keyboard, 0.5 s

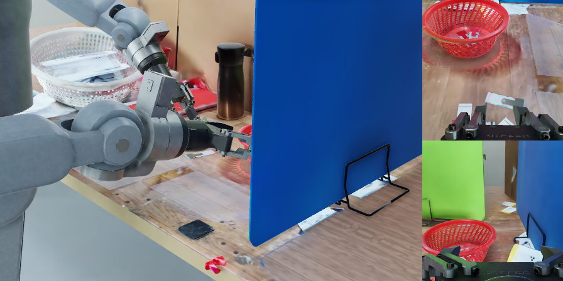R 71 346 869, 73 27 63, 65 1 -76, 103. L -47 436 1142, 49 68 -54, -73 -2 -68, 36. Camera 483, 0 38 93, 100 1 0

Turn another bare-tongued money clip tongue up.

L> a20 w29 k5 q18 l1 x1
